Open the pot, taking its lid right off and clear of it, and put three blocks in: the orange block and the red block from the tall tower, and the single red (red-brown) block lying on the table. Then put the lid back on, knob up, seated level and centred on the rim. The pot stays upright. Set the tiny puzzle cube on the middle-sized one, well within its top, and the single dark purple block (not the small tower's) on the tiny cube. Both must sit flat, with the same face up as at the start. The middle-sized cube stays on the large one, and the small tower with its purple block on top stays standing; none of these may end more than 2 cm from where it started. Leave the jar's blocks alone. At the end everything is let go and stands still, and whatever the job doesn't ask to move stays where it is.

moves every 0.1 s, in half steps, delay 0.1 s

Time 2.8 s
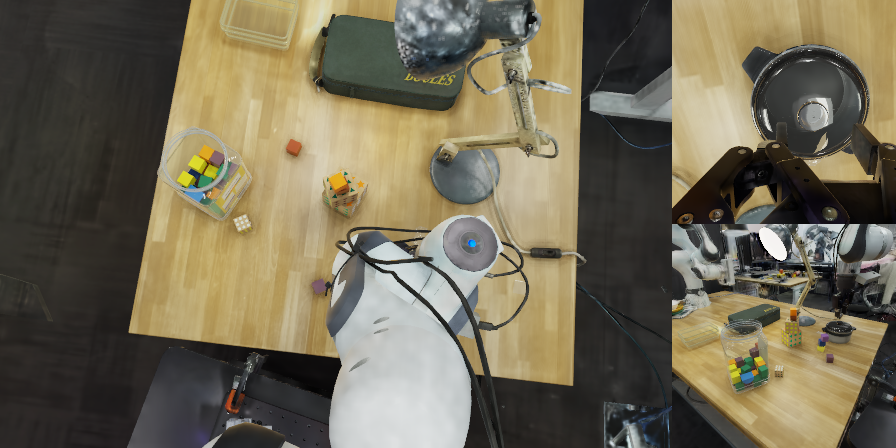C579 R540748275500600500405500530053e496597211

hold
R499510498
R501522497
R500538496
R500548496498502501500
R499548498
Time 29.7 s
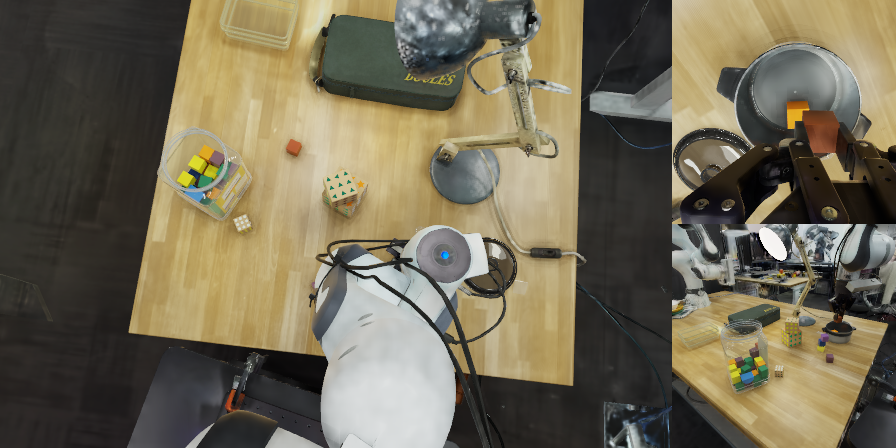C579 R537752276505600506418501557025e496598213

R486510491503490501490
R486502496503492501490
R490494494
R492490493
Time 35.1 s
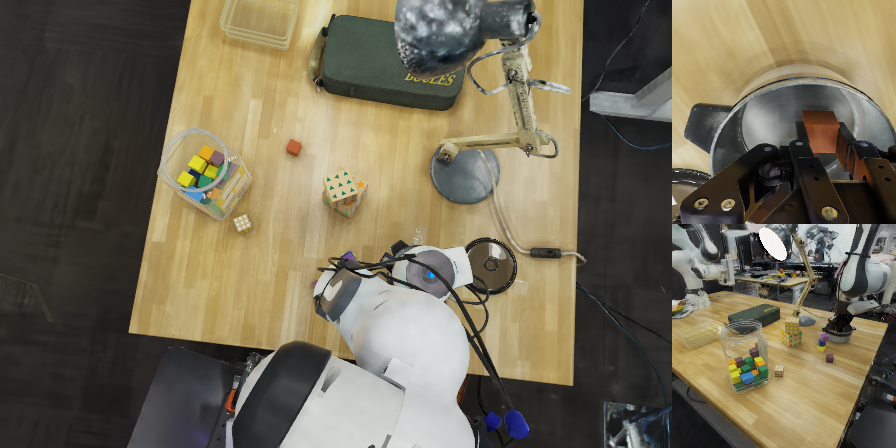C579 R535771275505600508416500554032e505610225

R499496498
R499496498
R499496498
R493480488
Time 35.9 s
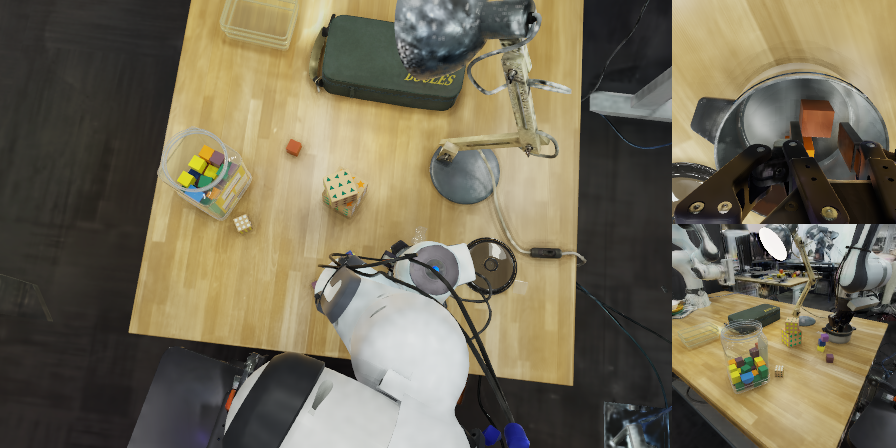C579 R535764275503600506416499553033e501605220

R458388516499484498500
R429398550499466498507
R407408575499452498507
R393422596500438500507
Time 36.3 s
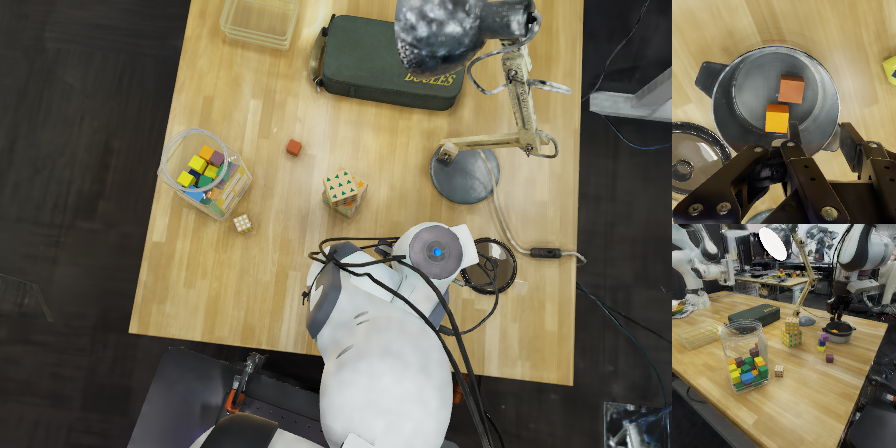C579 R528748282502600506409499542040e494597212

R395432609500428500500
R400448618499420498505
R404462622499414498500
R405478628501410497505
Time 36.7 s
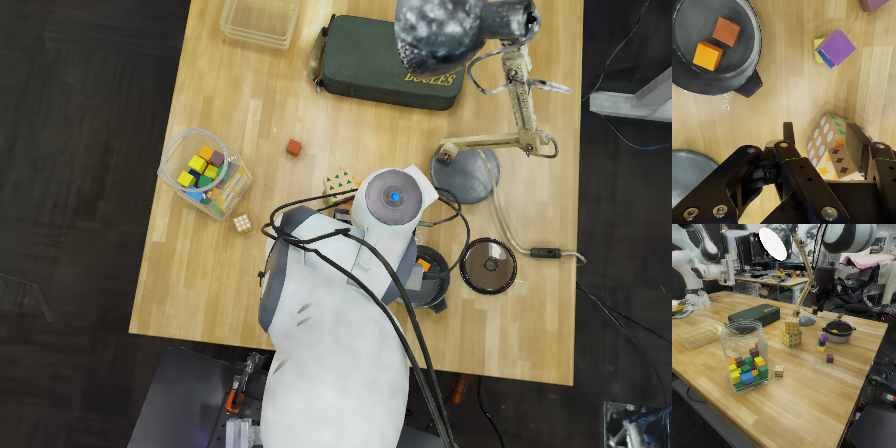C579 R510737298498600507400498504046e489595211

R408494633501408497500
R408514641501408497505
R408526645499408498500
R406544650499410498500
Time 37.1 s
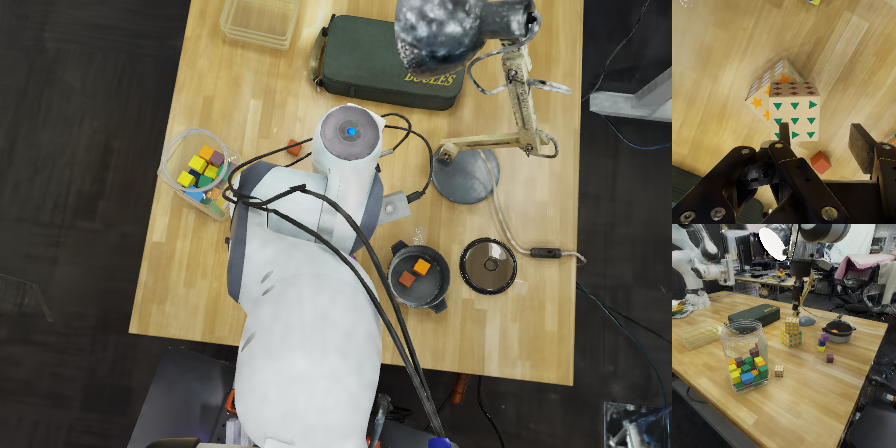C579 R494732316495600507410499457051e488599217

R406554655500412500500
R416582643500420500500
R428606632500430500500
R450638602501442497500
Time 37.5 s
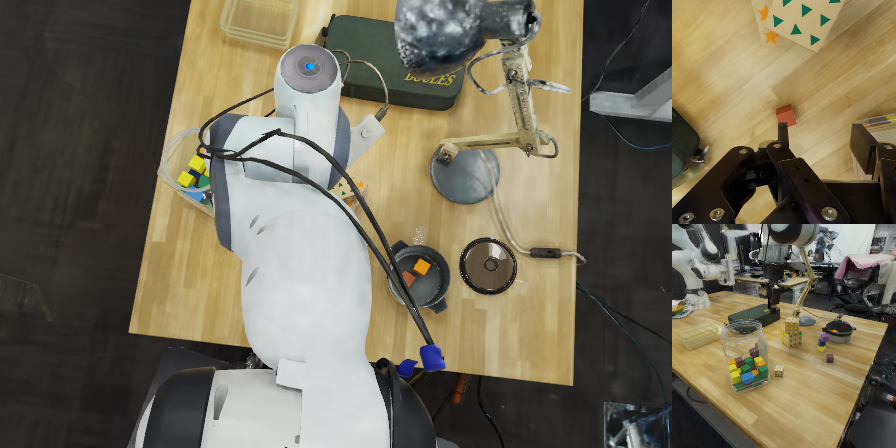C579 R480737335492600505436499423051e490610230

R469660578501450497500
R486652553501464497500
R495634541501474497500
R498598535504484498500
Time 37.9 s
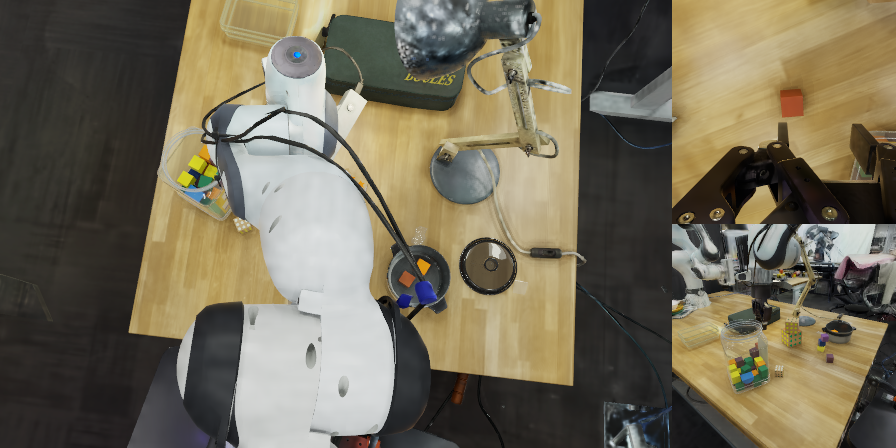C579 R476755341491600501454497411051e492623241

R501570531505490497500
R498546526506496494500
R498534522506498494500
R498528517506498494500
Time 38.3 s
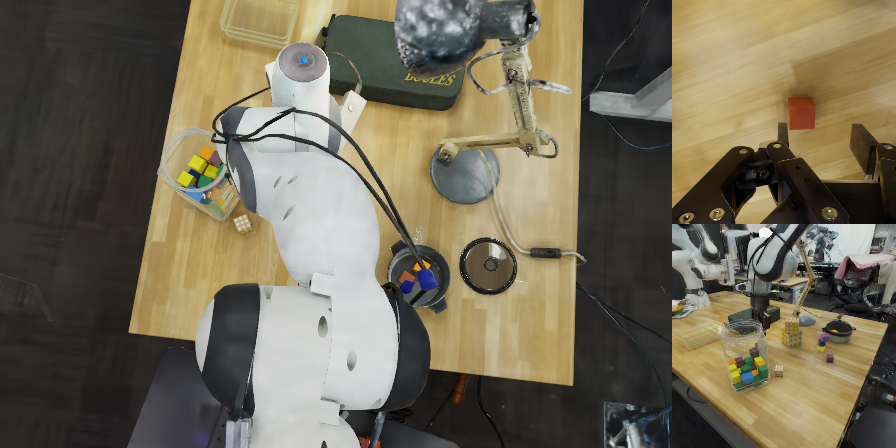C579 R476761343490599501457497410051e493629244

R499528514506498494500
R500530513504498495500
R499530512504498495500
R499528510
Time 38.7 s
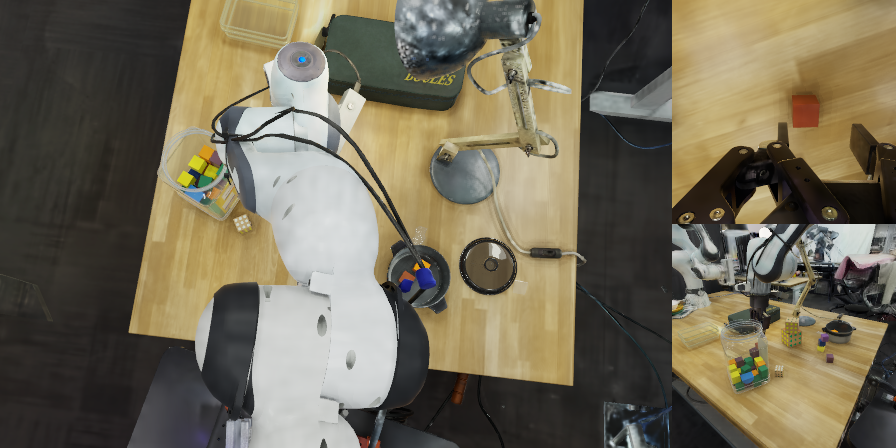C579 R476762344491600502458498409051e493630245

R499520507
R500510504
R502502504
R503496501
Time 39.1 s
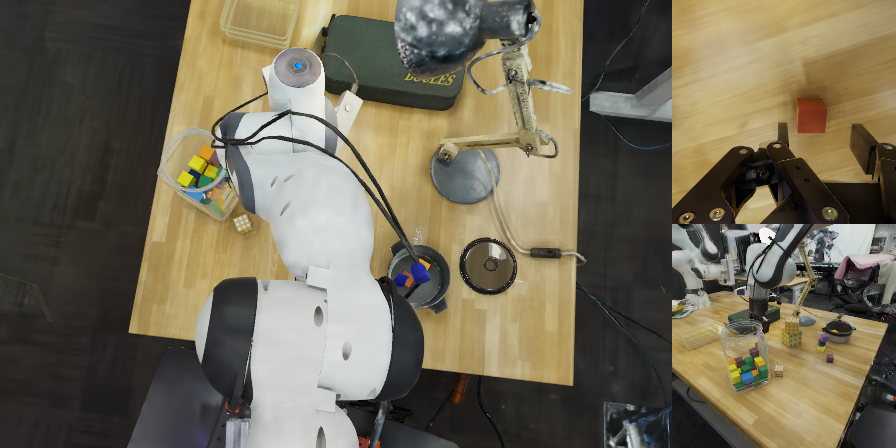C579 R476765345492600503458500409051e493632246

R502494499
R501496497
R500498496
R500498496
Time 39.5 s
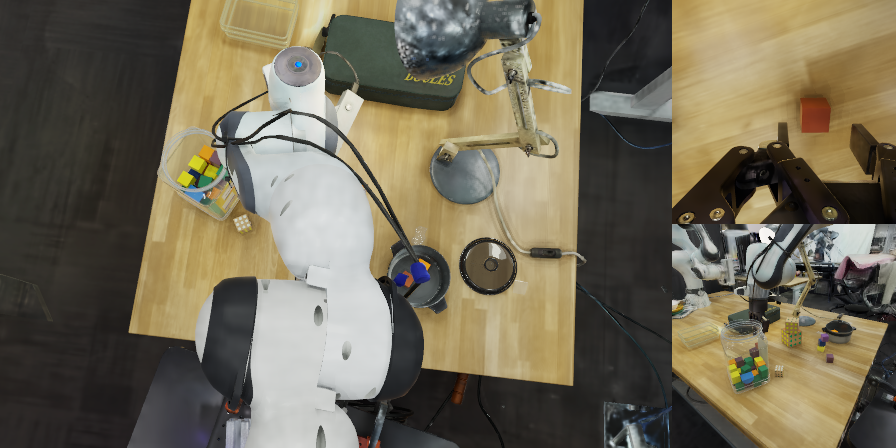C579 R476765346492600504457500409051e492633246

R500498496
R500498496
R500498496
R500498496
R499510498499498498500
R498520501499494498500
R496538502500492500500
R496554505500492500500
R496556509
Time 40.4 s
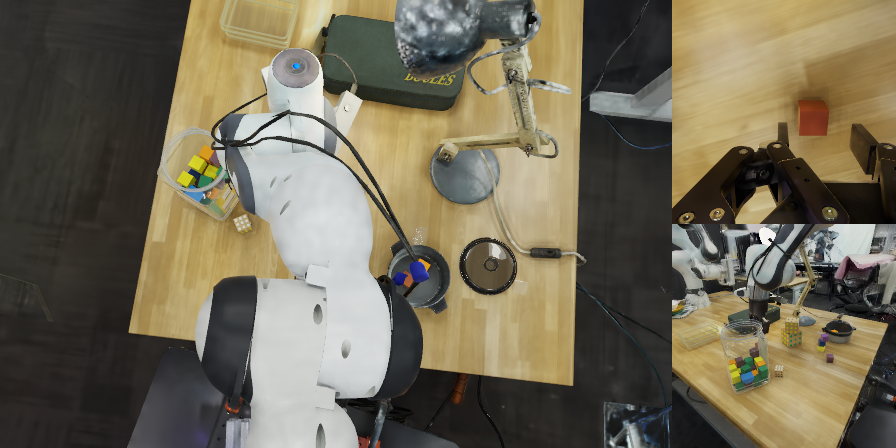C579 R476767344493600502459499409051e492634247

R497552515
R496542518
R498532517
R500520516
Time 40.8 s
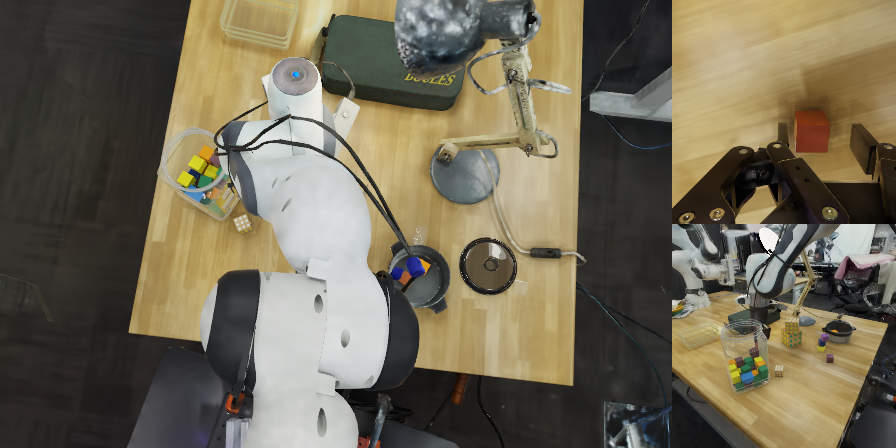C579 R475773344493600502460499408051e492638249

R500514516
R501508515503496501460
R500508513503496501460
R500508513503496501460
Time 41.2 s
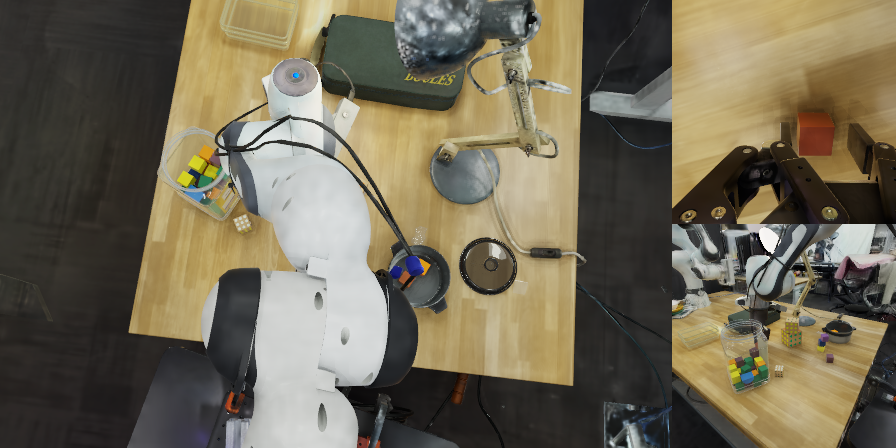C579 R475774345493600502460499408037e492639249

R499510512503496501462
R499508510501498502472
R499508507501498502474
R501490493498500501474
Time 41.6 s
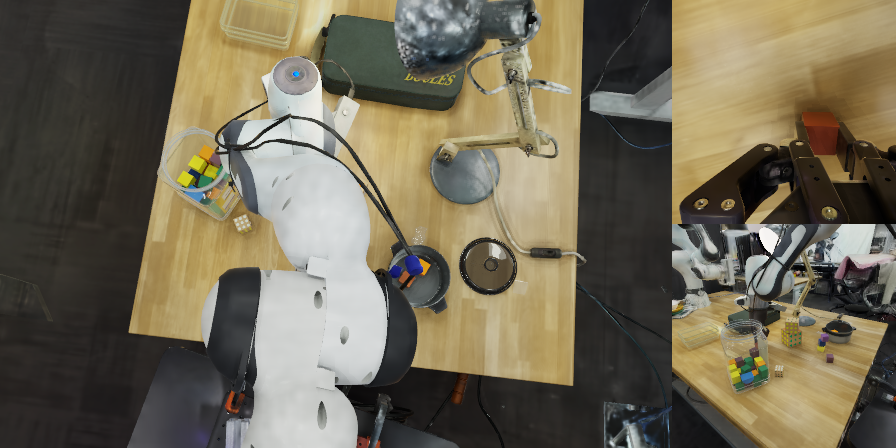C579 R476774346493600503461500408025e492639249

R500474479496500502474
R504446469496504502490
R505420459496508502490
R506394418495520503490
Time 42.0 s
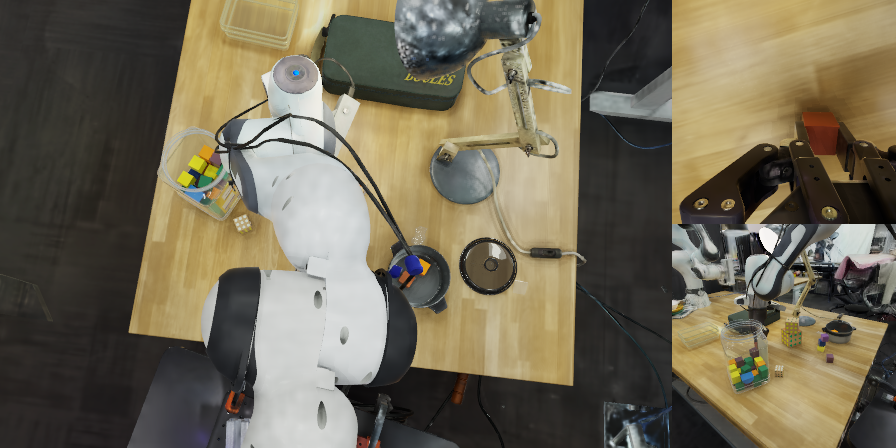C579 R476772347493600504461501408025e492636248

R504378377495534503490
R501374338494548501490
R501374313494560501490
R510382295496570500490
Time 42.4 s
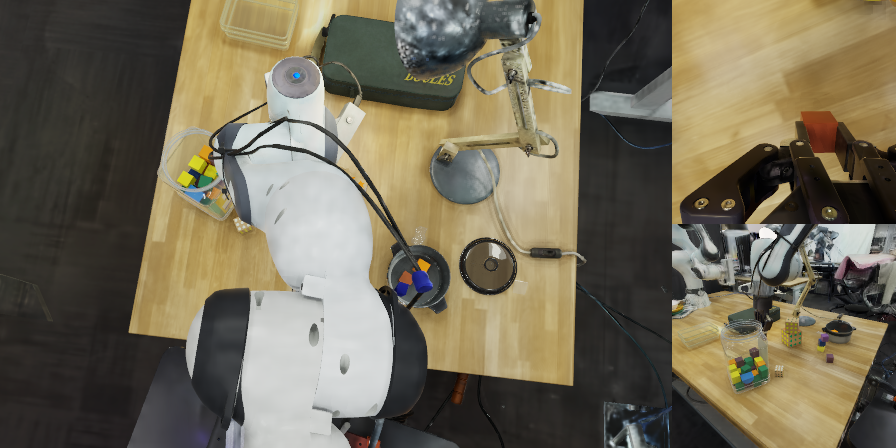C579 R477758335493600504445500417014e491621239

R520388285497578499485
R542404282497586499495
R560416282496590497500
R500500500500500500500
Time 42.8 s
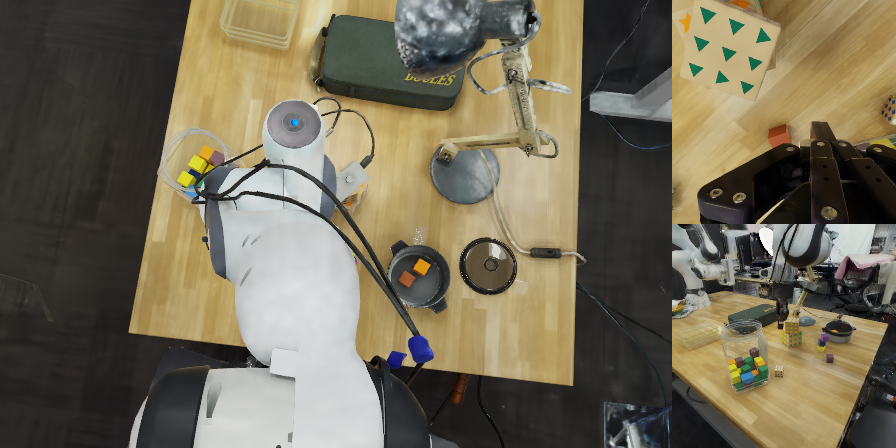C579 R480745312494600505417498444000e488605225

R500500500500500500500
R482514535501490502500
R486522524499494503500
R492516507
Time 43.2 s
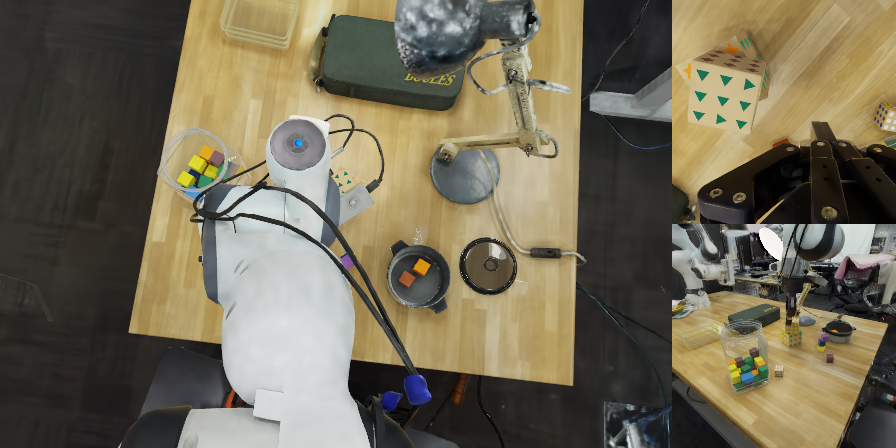C579 R481745312494600506417499444000e487601221

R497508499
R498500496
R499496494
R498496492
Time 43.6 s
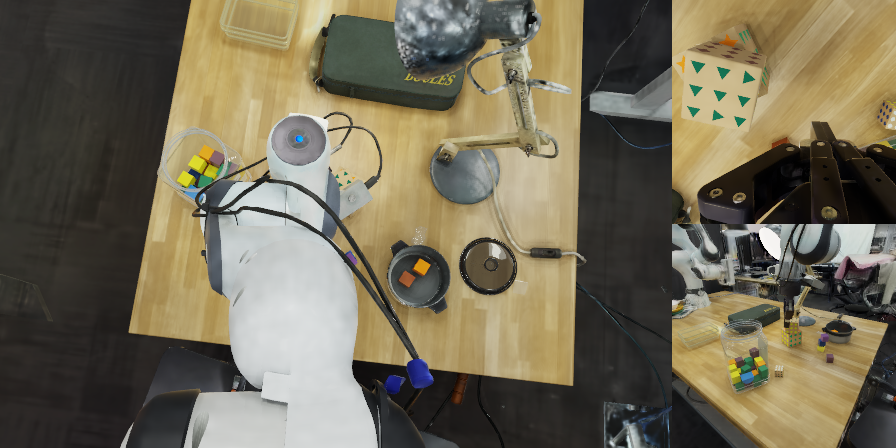C579 R481746313494600506417498444000e488602223

R498496492
R501496493
R502498492
R502498492
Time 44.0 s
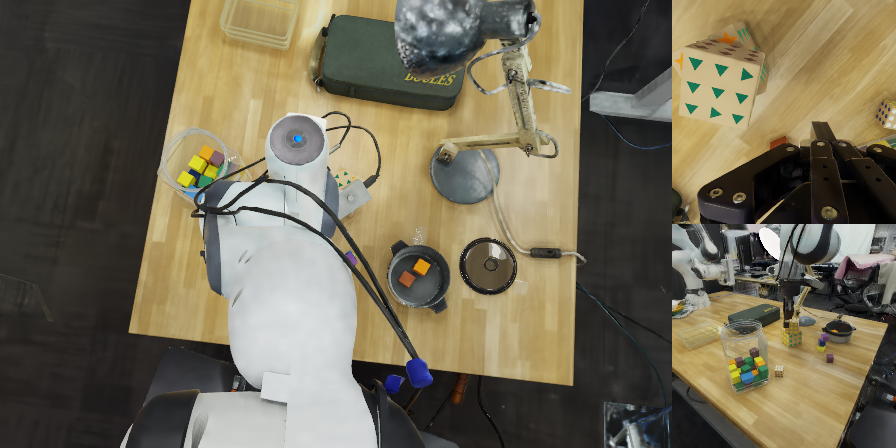C579 R480746313494600506417498444000e488602223

R502498492
R500498491
R500498491
R501498493
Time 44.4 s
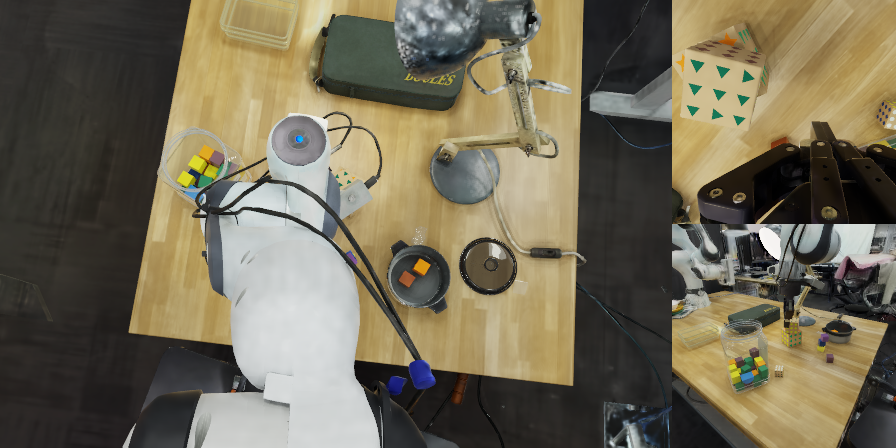C579 R480746313494600506417498444000e488602223

R500496496
R501496497
R501496497
R501496497
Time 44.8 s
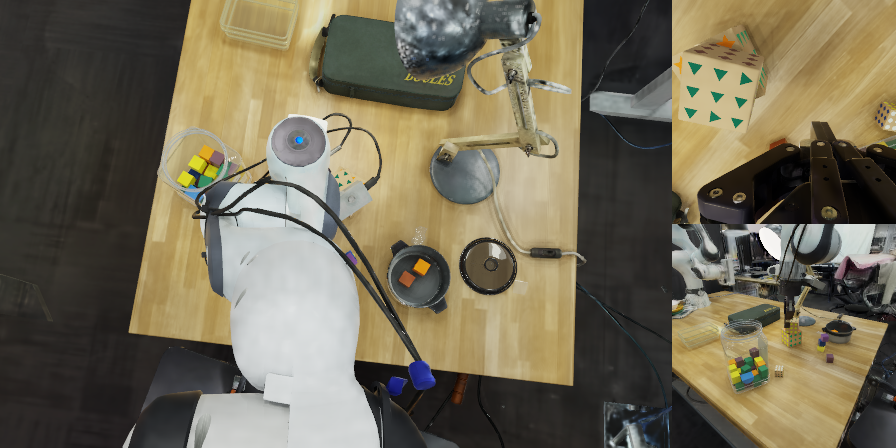C579 R480746312494600506417498444000e488602223

hold
hold
hold
hold
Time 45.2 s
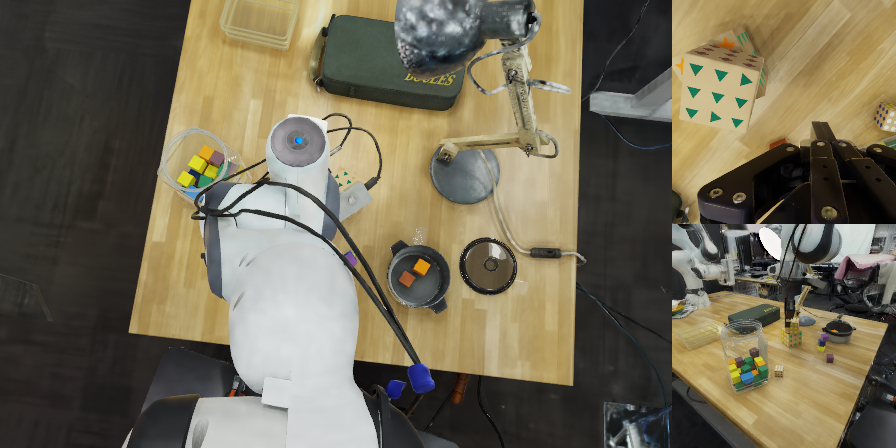C579 R480745312494600506417498444000e488602222

hold
R497508511498498501514
R492514523500494500509
R483532557500478500532
R473550589501462502523
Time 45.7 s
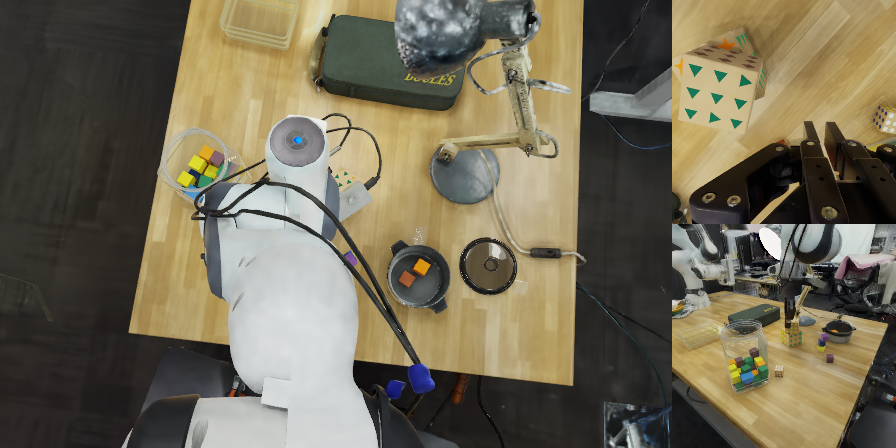C579 R480745312495600505419499442013e488604224

R463574625501442502537
R457594644502430504528
R463602629502440504518
R469604607502454504509
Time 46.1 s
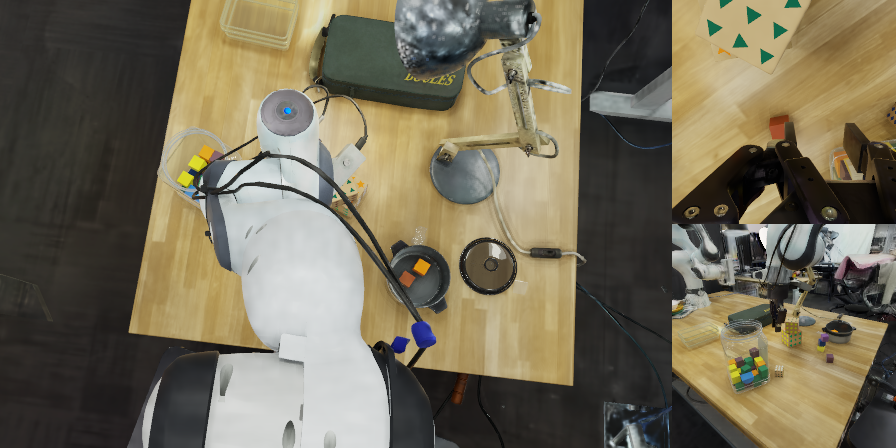C579 R475752326494600505439500420050e491612232

R481590574501470502500
R488574550499482503500
R494550535498488501500
R496534527500492500500
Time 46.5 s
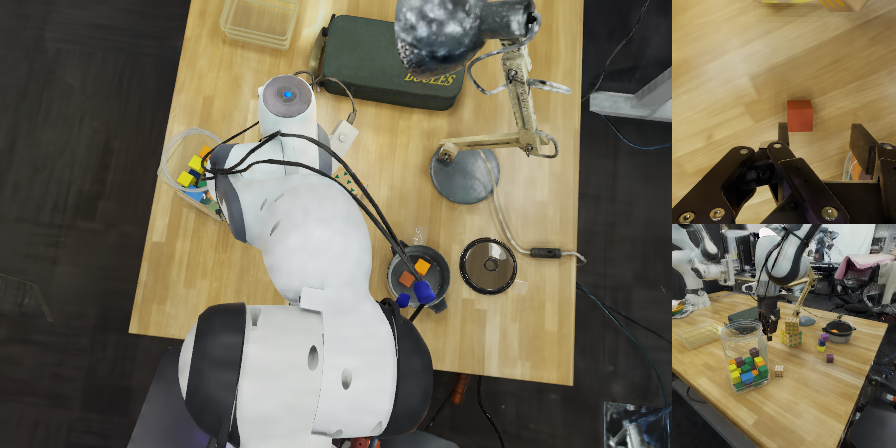C579 R473761333492600504448499414051e492622240

R496524522
R496520518
R494520514
R494522514
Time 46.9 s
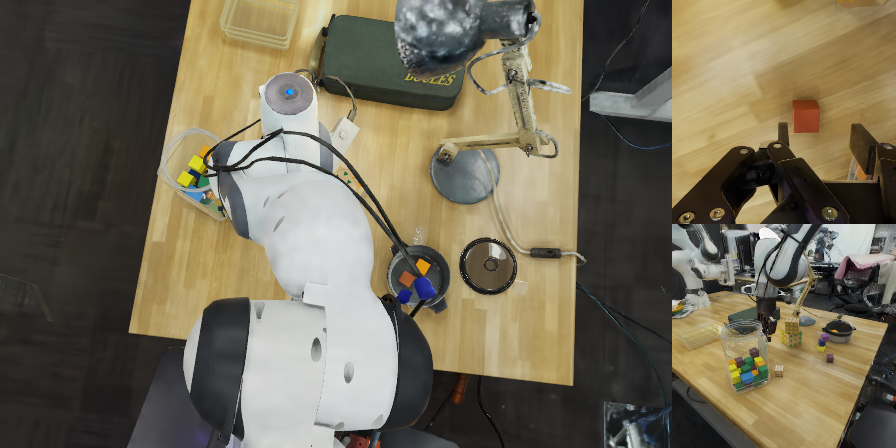C579 R474762334492600504449499414051e493624241

R495522512
R499518510
R501510506
R504502503
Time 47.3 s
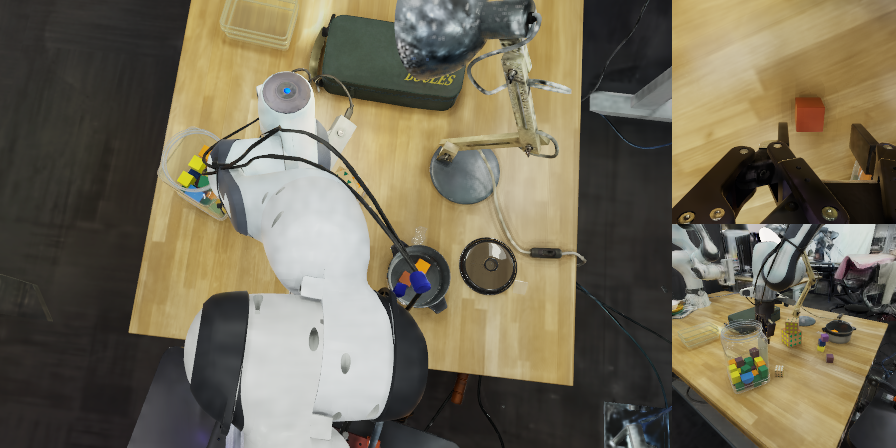C579 R473765336492600504451499413051e492626243

R503498501
R502496499
R501496497
R500496496
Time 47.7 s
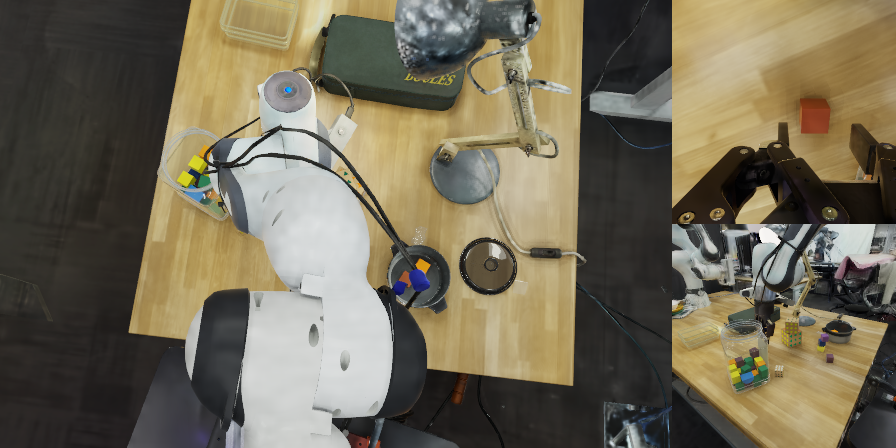C579 R473765336492600504451500413051e492627243

R500496496
R500496496
R500496496
R500496496
R500496496
R499508498
R498520501500498500500
R496536502
R494552506
R493556508
R494556514
R495546521
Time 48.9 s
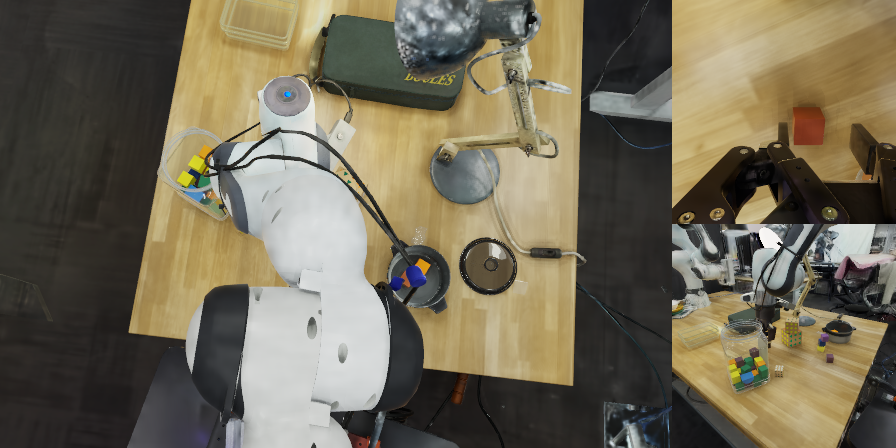C579 R472770334492600501451497413051e492629245

R498538522
R499526523
R498518522
R500514521506498499460
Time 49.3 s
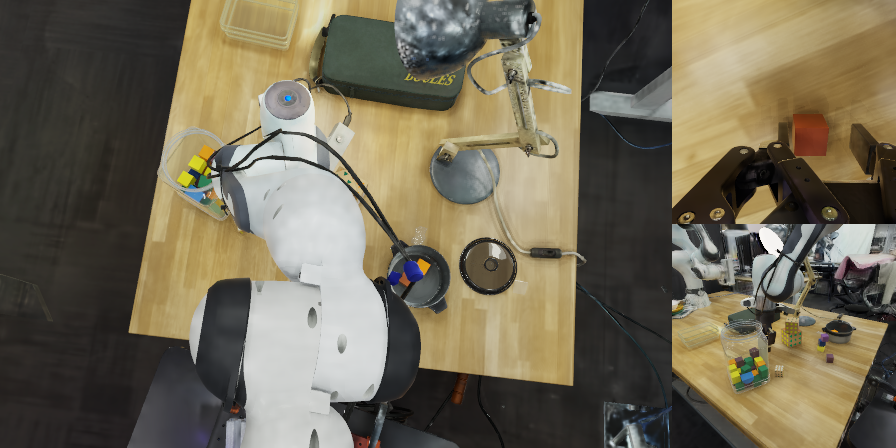C579 R472773334492600501451497413051e491632246

R499512519504498500460
R498512517504498500460
R499512514504500500463
R499510510503500501473
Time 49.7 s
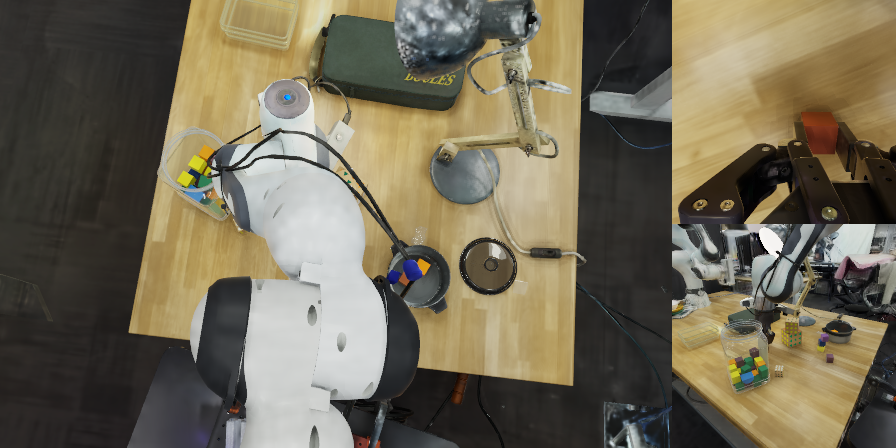C579 R472773336493600503452499412025e491632246

R498510505503500501475
R499510503501500502475
R498510501500500500475
R501494490
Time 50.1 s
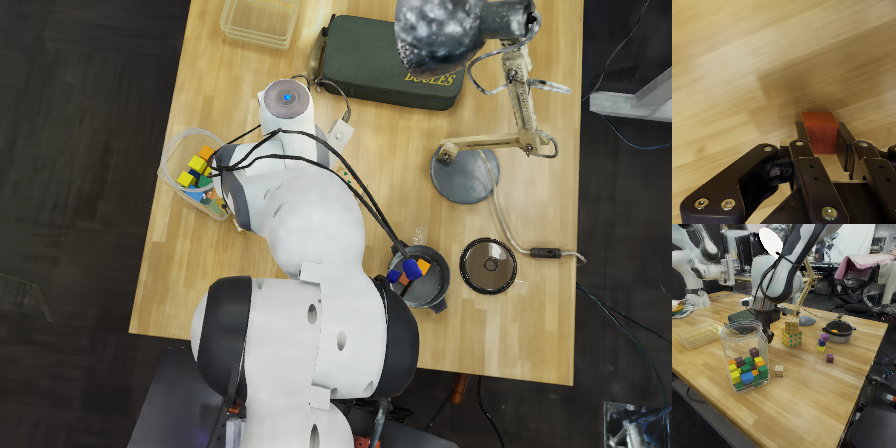C579 R472773337493600504452500412025e491631246

R502476478496500500490
R504448470496504500490
R506422460496508500490
R510394422496520500490
R512376382494532501490
R513368343494546501490
R514366320494556501490
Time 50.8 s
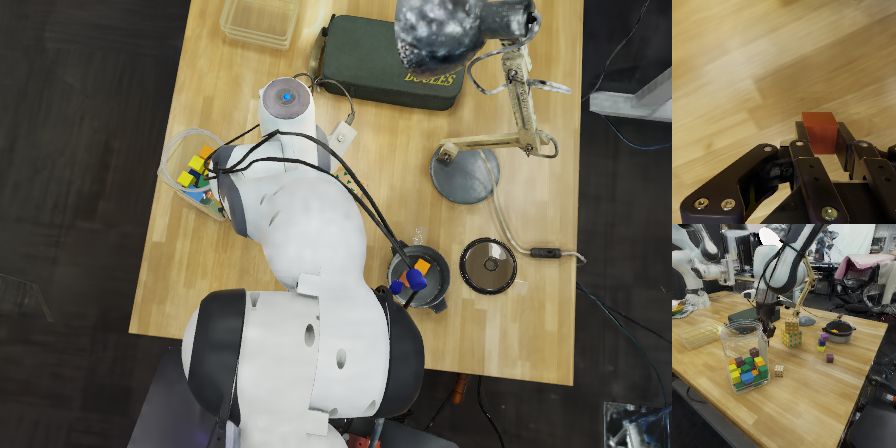C579 R474763331493600504443500418025e491621239

R523372302496566500490
R530380293495574498490
R549396292496580497490
R565408292496584497490
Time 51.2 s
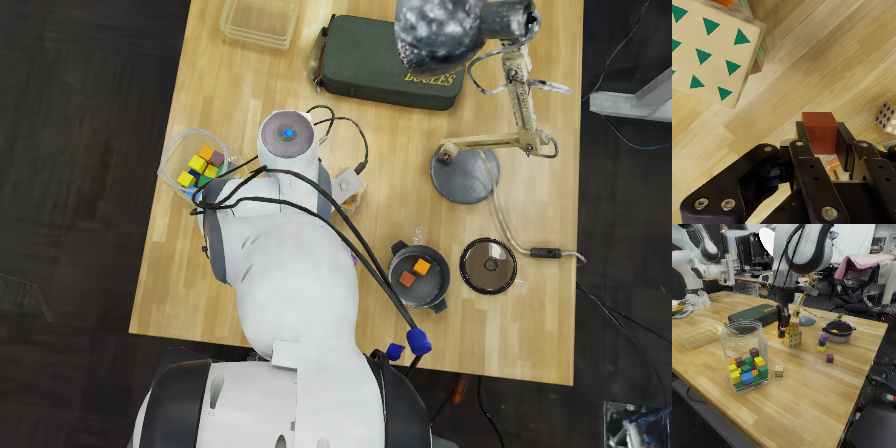C579 R477748310494600505419498441025e488604224

R589430302498588496490
R606448313500592496490
R624468333499592494490
R633482351500592496490
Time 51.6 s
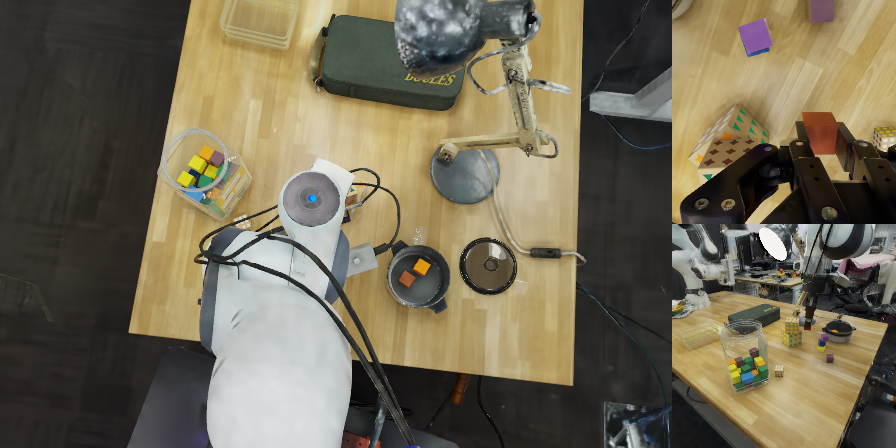C579 R492742288497600507402499480025e485593208

R642494376501588497490
R647502398501584497490
R650510424500578500490
R650518446500572500490
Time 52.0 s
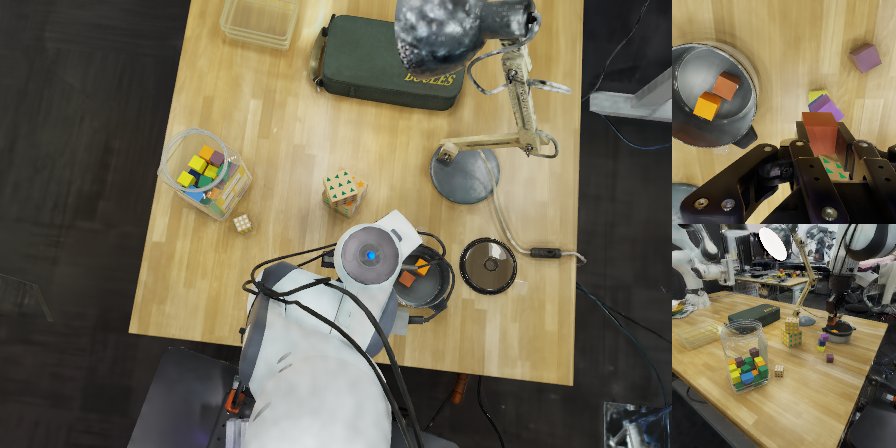C579 R516743275502600508403501522025e488591203

R642528464500562500490
R636538479498552501490
R603548488499538503490
R572552495499528503490
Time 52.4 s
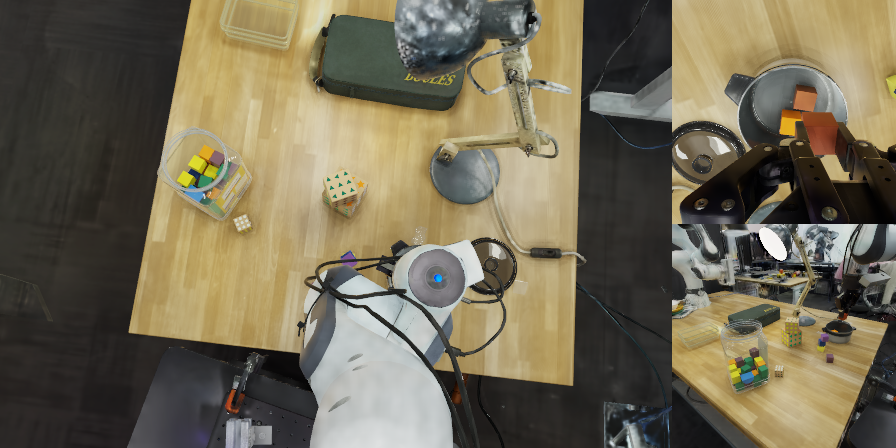C579 R537747271505600508412501547025e495594206

R535546497499518503490
R512536496499512503490
R500520496499508503490
R496506493499506503490
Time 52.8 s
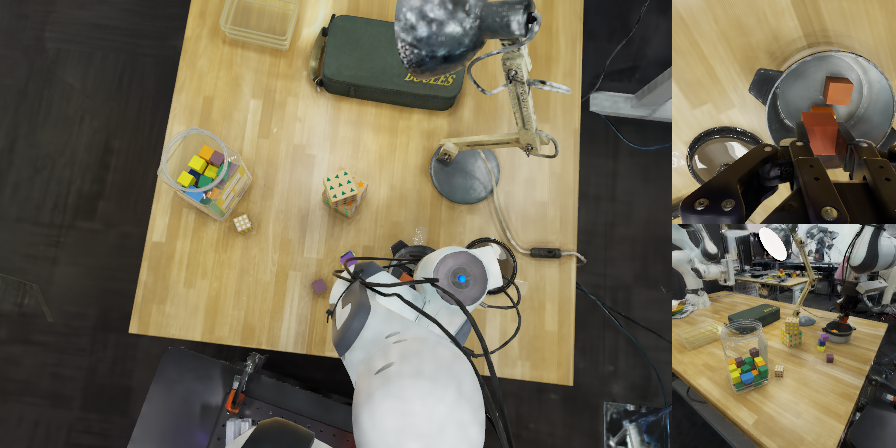C579 R542754272506600507415501552025e500598211

R495498491499506503490
R494494489499506503490
R494492489499506503490
R493494488499506503490
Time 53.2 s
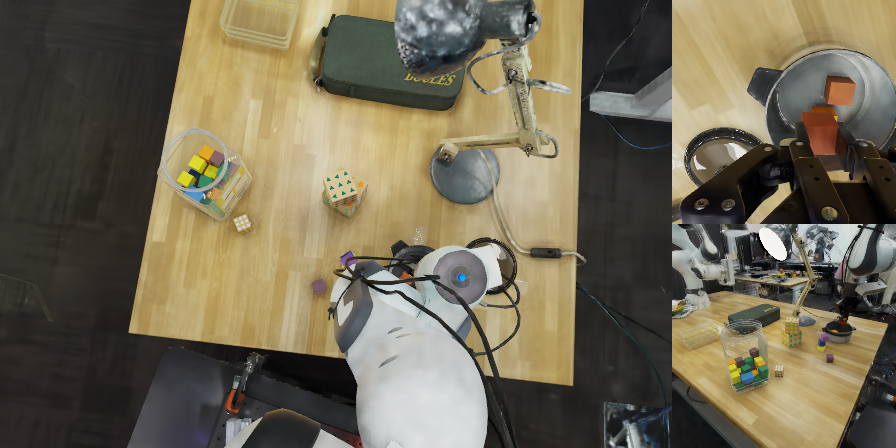C579 R543754272506600507415501552025e501599212

R493494488
R493494488
R492494489
R490494490
